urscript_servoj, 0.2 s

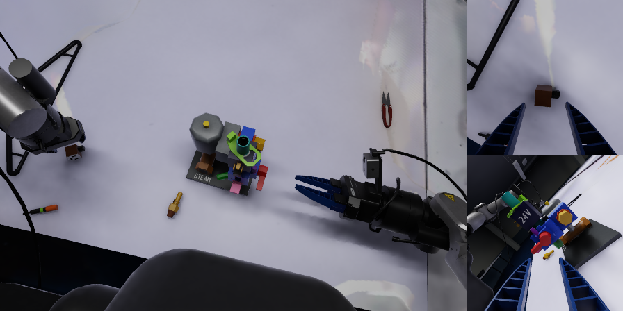R joints -33 -61 52 -72 7 -74 10, 345 -115 125, 8 100 4, 70 -3 -71, 39. L joints -52 98 -60 -106 84 69 25, 339 444 62, 10 14 -98, 61 -79 -5, 58. Camera 127 -17 776, 36 8 -93, 22 -98 0
servoj([-0.5825, -1.0611, 0.9135, -1.2519, 0.1249, -1.2872, 0.1743]) # right
rq_move(157) # right
servoj([-0.9078, 1.7034, -1.0512, -1.8558, 1.4728, 1.2015, 0.4406]) # left
rq_move(110) # left

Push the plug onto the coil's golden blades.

rq_move(155) # right
servoj([-0.9199, 1.6542, -1.0368, -1.6870, 1.6146, 1.2443, 0.6746]) # left
rq_move(107) # left
